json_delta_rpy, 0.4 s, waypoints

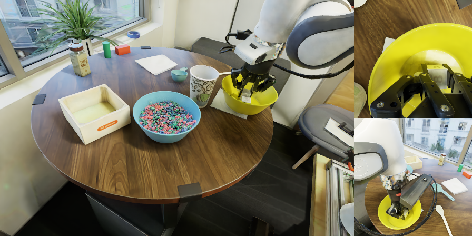R 471 -99 33, 6 -19 -98, -94 -34 1, 29. Camera 409 500 391, 34 -66 -67, -85 -53 9

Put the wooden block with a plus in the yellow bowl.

{"arm": {"position": {"x": -3.1, "y": -1.3, "z": -3.8}, "rotation": {"roll": 0.2, "pitch": -0.9, "yaw": -1.2}, "grip": 0.00}}
